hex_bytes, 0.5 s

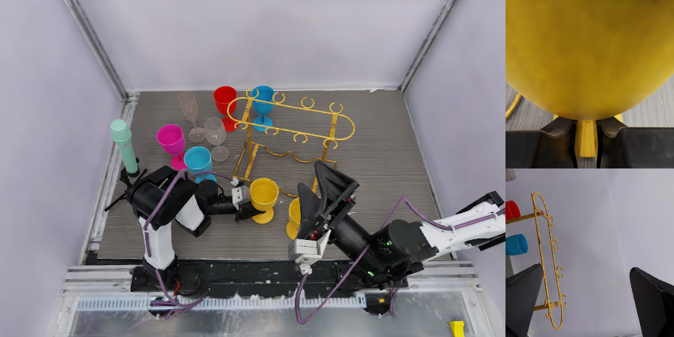R 99 532 275, -71 -14 69, 22 -98 3, 86. L 7 917 375, 98 15 9, 10 -2 -100, 9. Camera 965, -2 87 50, 100 2 0

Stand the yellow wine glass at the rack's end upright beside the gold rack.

8047FB8018058028070017FF7F98008038007FCFFF
